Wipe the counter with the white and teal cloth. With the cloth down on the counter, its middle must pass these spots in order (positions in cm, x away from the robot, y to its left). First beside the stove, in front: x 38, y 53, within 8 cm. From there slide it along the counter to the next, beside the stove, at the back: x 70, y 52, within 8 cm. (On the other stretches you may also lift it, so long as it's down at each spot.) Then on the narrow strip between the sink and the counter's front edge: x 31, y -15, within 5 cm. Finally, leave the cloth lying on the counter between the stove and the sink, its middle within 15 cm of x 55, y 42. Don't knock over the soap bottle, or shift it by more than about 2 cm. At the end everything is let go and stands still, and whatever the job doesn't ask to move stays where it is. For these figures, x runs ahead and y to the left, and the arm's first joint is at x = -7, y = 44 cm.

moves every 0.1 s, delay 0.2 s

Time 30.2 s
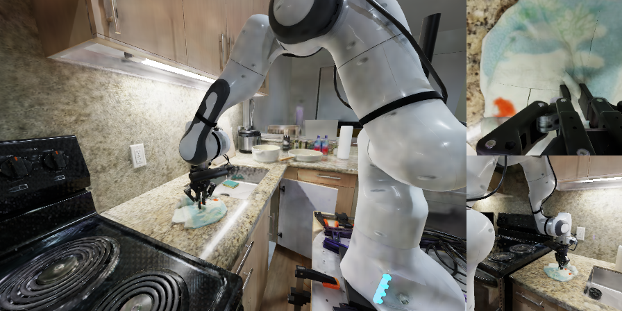C514 R463593406499600501416500446014e538453353

R482509497
R484508497
R485508497
R485507497
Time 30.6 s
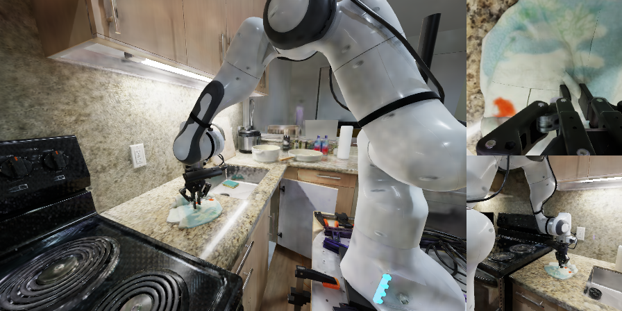C514 R459593406499600501416500446014e536455354

R486507496
R488507496
R491507496
R494507496
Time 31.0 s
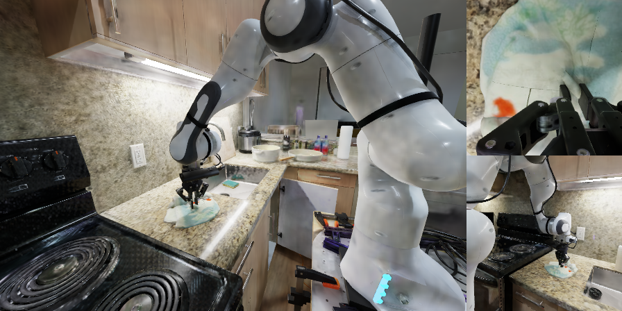C514 R456593407499600501416500446014e535456354

R495507496
R500500500500500500490
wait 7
R500496500500500500540
R500492500500500500540
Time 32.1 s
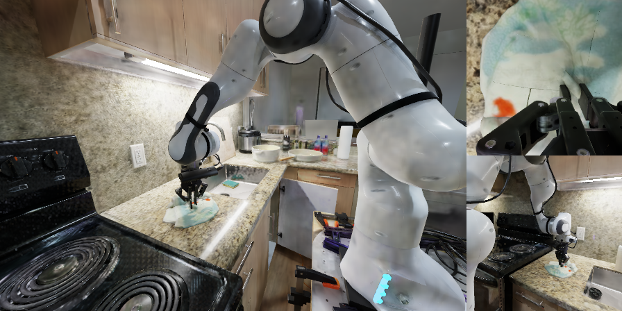C514 R455593407500600501416500446014e534456354

R500481500500500500540
R501471499500500500540
R503451499500500499540
R504433498500500499540
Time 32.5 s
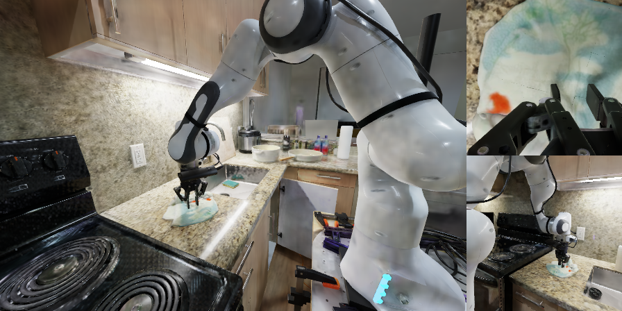C514 R454591407499600501416500446041e536455353

R505419499500500499538
R507413499501500499529
R509434499501500498521
R510459499501500498512
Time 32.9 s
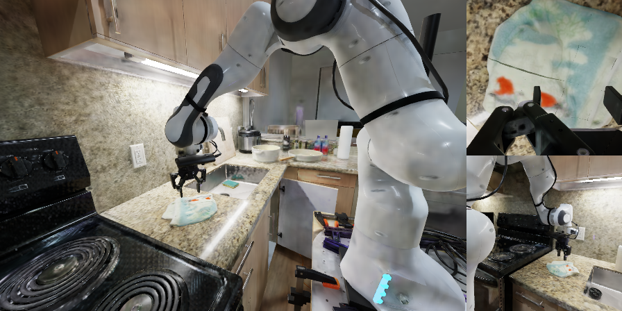C514 R453573407498600500416498446076e541450351

R510481499
R509494500502500497500
R509497500502500497500
R508496501502500497500
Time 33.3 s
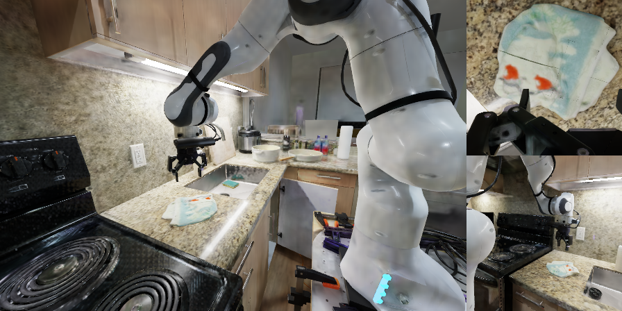C514 R453564406497600499416497446088e546447349

R507496500
R505495500
R503495500
R502495499
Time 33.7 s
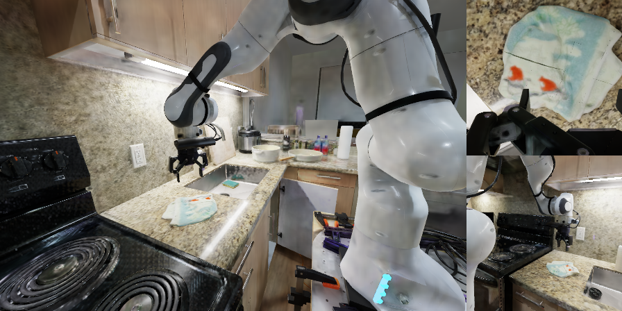C514 R455564407500600501416500446088e546446349

R502496499
R501498499
hold
hold
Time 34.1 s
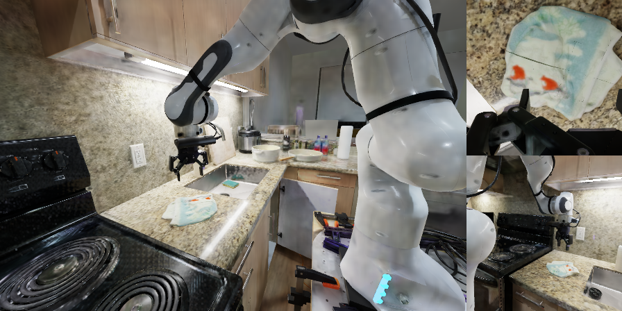C514 R455563407500600501416500447088e547446349

hold
hold
hold
hold
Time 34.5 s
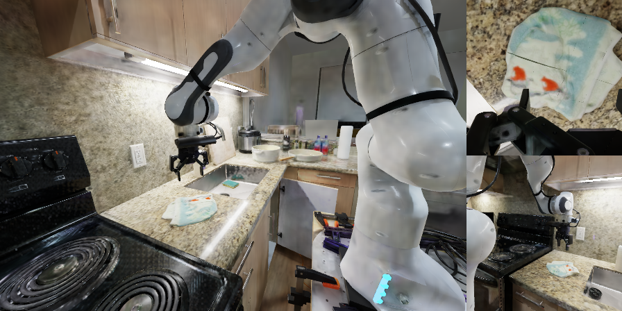C514 R456563407500600501416501447088e547446349

hold
hold
hold
hold
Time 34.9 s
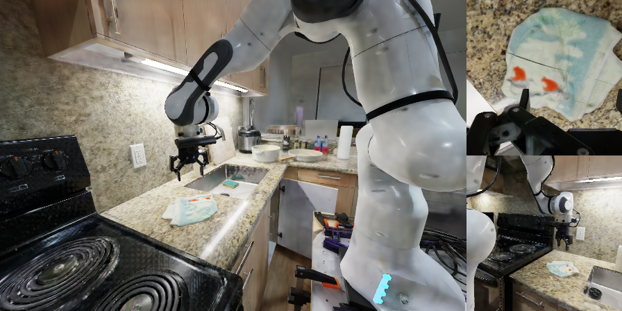C514 R456563406500600501416501447088e547446349

hold
hold
hold
hold
